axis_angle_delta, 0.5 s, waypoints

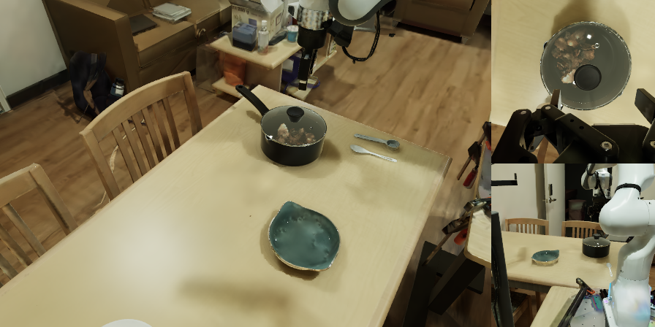R 663 149 251, 0 -1 -100, -22 98 -1, 88. Camera 359 1027 800, 35 -63 -69, -86 -50 2

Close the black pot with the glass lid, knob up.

done
